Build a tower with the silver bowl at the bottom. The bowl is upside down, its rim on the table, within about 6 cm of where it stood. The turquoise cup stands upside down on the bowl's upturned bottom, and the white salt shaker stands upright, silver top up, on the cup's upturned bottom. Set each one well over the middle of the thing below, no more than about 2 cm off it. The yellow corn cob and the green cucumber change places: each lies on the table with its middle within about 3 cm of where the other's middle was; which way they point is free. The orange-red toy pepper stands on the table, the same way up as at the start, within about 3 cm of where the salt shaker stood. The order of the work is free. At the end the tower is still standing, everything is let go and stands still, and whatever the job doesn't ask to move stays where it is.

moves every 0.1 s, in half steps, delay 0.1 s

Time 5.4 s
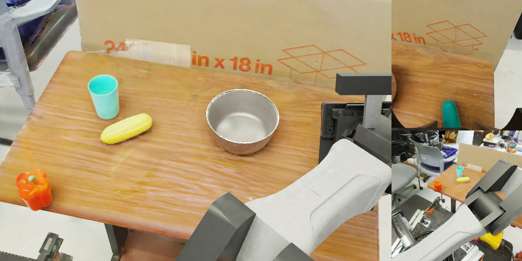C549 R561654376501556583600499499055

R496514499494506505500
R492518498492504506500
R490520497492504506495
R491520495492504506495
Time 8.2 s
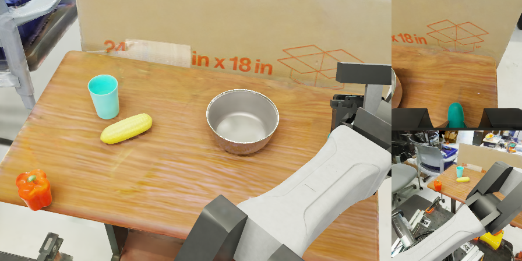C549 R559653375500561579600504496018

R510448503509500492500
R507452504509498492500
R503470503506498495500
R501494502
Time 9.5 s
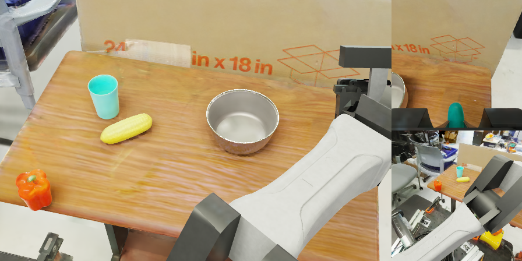C549 R559645376502558581600501497019

R502508501
hold
R501496502
R501494502
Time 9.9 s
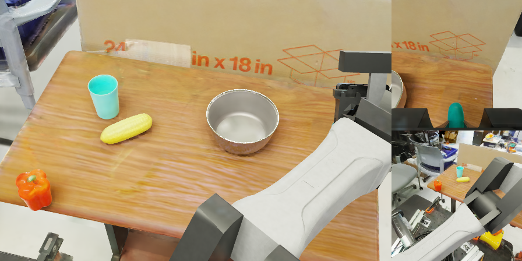C549 R559646375501559581600502497019

R499496502
hold
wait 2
R479492494498502501500
R456484487498506501500
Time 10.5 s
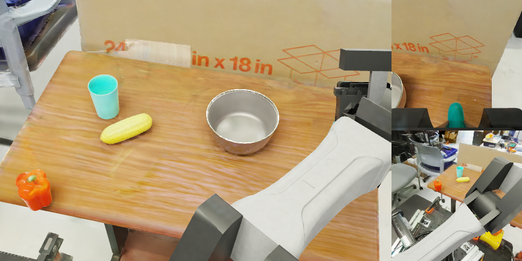C549 R560646376502558581600501497019

R432474476495508503500
R423442479501510498500
R434414497509510490500
R436410498512510487500
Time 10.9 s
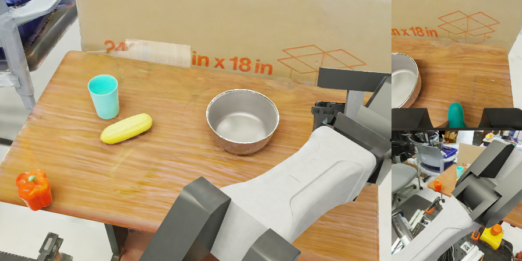C549 R547650369500564577600507495019

R439424488512512489500
R432444476509514492500
R453458482506512493500
R449464483506512493500
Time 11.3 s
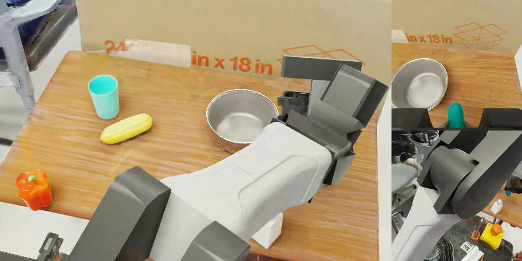C549 R536643366504562578600504492019

R443466481508514494500
R424472469506514495500
R443466481506512495500
R447472488508510494500
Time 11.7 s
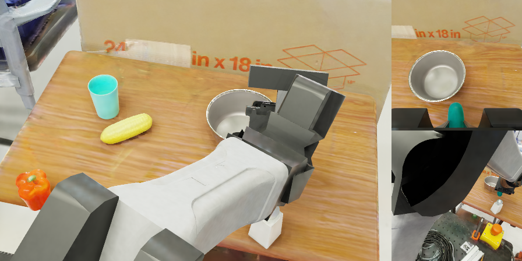C549 R525643361507563577599504488019

R446484484511512493500
R429500471507514496500
R445496482506510495500
R455496491508510494500
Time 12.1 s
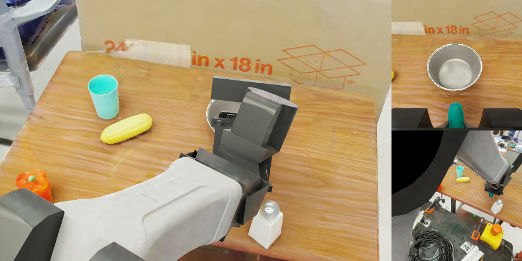C549 R514646357509563577599503486019

R468498495512512493500
R467506486510512495500
R469502491507508496500
R485500500507506496500
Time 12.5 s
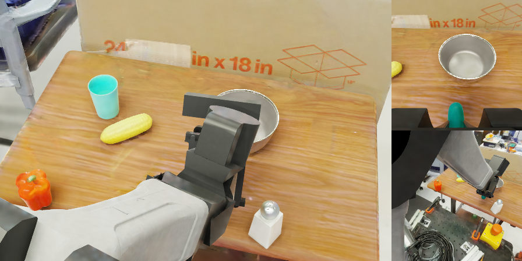C549 R509651356512562578599502483019

R498496506509506497500
R502500507509506497500
R499510502504504499500
R496520499
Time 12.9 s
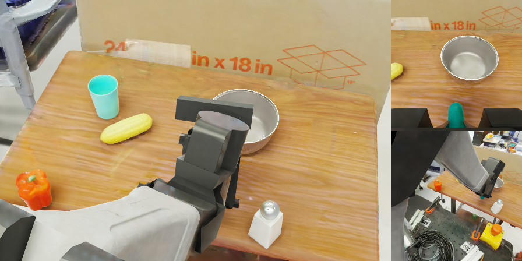C549 R509650357515558580598500482019

R495524494
R494528492
R492528491
R492530493
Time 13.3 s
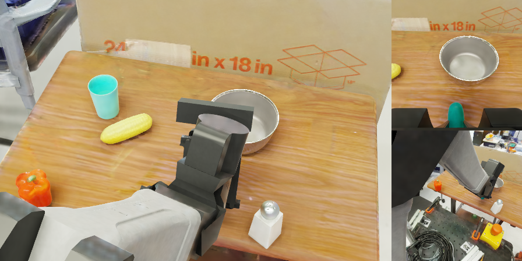C549 R509652358515557581598500482019

R492526491
R492520491
R492514491
R492510491
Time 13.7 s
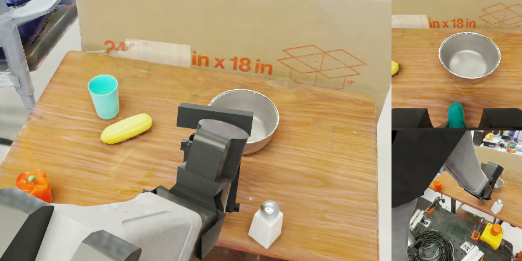C549 R509654358515557581598500482019

R492512491
R492514491
R492512491
R493506494
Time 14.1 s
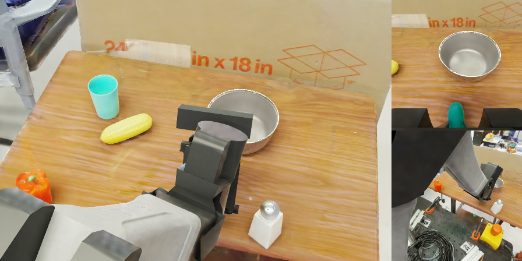C549 R509655357515558580598501481019

R497502497
hold
hold
hold
R499496502501500498527
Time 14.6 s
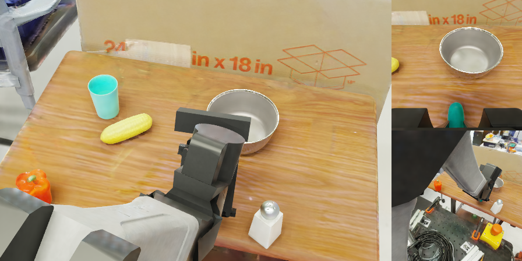C549 R508656357515559580598501481019

R499498502501500498527
R499498502501500498518
hold
hold
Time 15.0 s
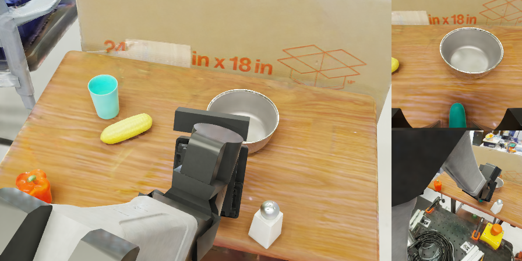C549 R508656357515559580598501481045

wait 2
R495478469
R489456440502500501500
R487434423493496494500
R489418426488488486500
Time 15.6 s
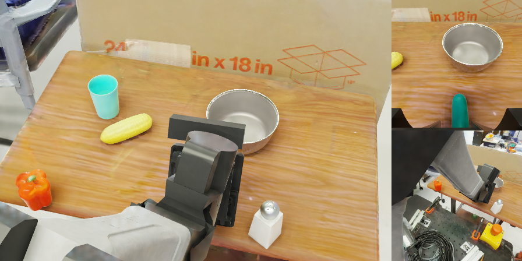C549 R506652350515559579598500481045

R497434453477480479495
R497468468464476475495
R502494486454474472493
R503500497452472471500
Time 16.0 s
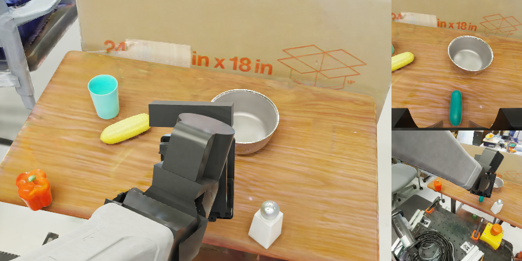C549 R507640348517562576598486490038

R502510501448472470500
R505514497446472469500
R507514496447472468500
R509510497449472468500
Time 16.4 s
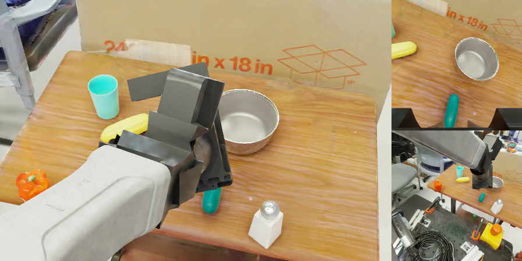C549 R507639352517574566595470508034

R511506497449472468500
R513502500449472468500
R513500500450472466500
R513500500450470466500
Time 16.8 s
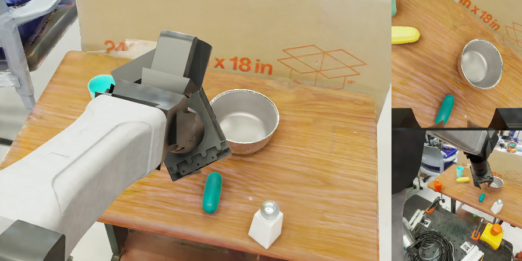C549 R508638357522582553587459528034

R513500498448470466500
R513500498447470468500
R516498496449472468500
R516496496449472468500
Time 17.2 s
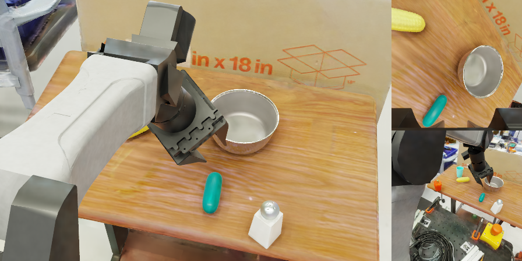C549 R509636362529587541574453548034

R516494496450470466500
R515494498448470466500
R515494498448470466500
R515494498448470466500
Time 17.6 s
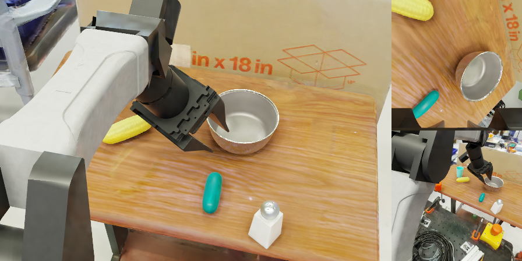C549 R510635366539588529558453567034

R516494496448470466500
R518492497448470466500
R518492501448470466500
R518492501449472468500
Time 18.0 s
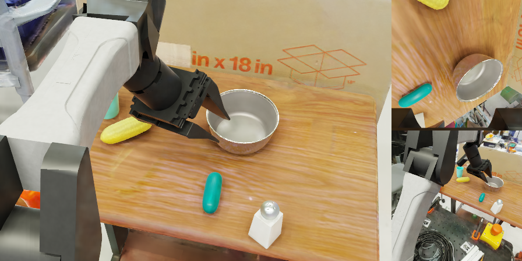C549 R512634369550585518539459582034

R514496494459478475500
R514502488468484482500
R515508486472488488500
R515514492476490489500
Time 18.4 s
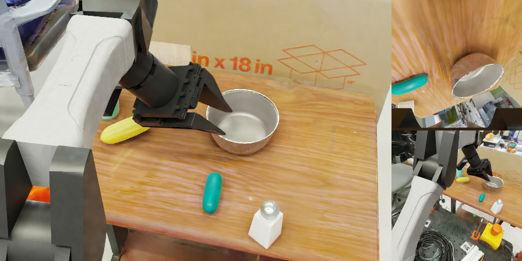C549 R513632371557581512528467590034

R514522496478492491500
R515522498481492492500
R511514497485494494500
R509506497489496495500
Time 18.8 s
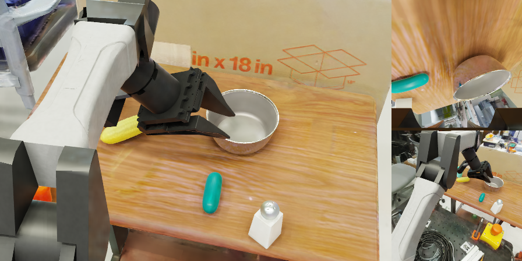C549 R515635371560580509523472593034

R507504496492498498500
R506506495492498498500
R506506495494500498500
R506506495494500498500
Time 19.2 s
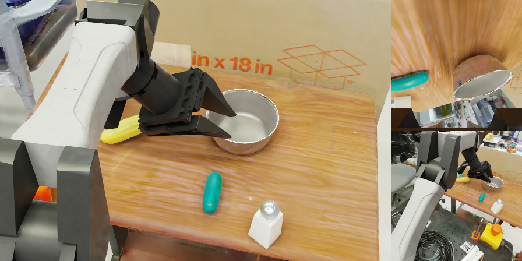C549 R515635371560579508522473594034

R506506495
R504504495
R504500495
R503498497
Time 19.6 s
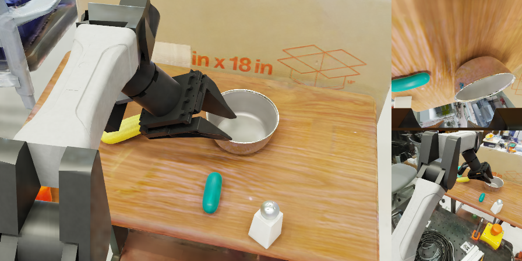C549 R515636371561579507522475594034

hold
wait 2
R509516505
R519534508
R524550511
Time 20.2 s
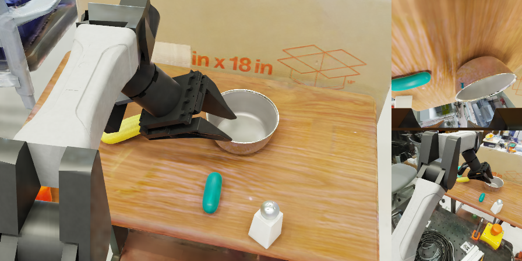C549 R515636371561579507521475594034

R528566512
R526566512
R521560513
R513544512
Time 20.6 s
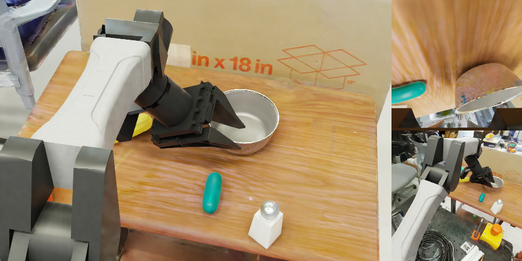C549 R520644372561579505522477595034

R509532511
R505524510
R504524507
R503524503
